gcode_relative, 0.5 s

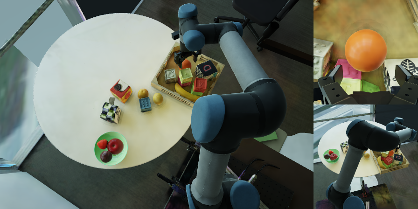R 457 -448 84, -27 18 -95, -56 -83 0, 76. Camera 351 57 983, 14 -24 -96, -86 -51 1

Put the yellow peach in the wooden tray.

G91 G1 X-0.1 Y-0.1 Z-0.2 A0.0 B0.0 C0.0 S76.5
